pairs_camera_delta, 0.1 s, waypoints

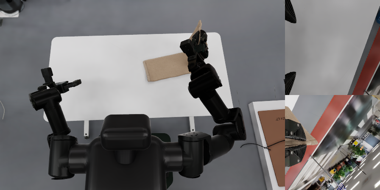R 291 -317 1060, 20 -84 50, 77 -18 -61, 9. L -404 -90 1276, 36 -36 86, 90 -9 -42, 94. Camera 1281, 1 -31 -95

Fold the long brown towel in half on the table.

R: position x=-51 y=+16 z=+27 rotation rx=+1.0 ry=+5.4 rz=-1.6 grip=-9
